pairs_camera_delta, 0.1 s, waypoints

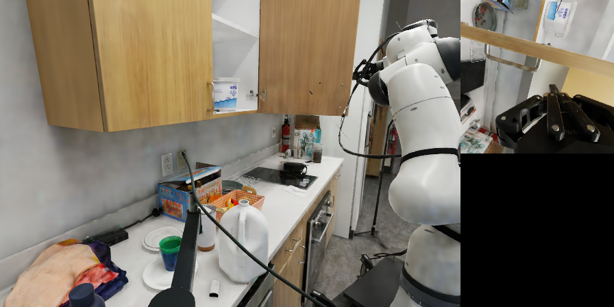R 554 -357 1136, -81 9 57, -32 -90 -31, 0. Camera 586, 0 -97 -23

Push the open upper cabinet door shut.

position x=-3 y=-7 z=+6 rotation rx=+0.1 ry=+0.5 rz=+0.4
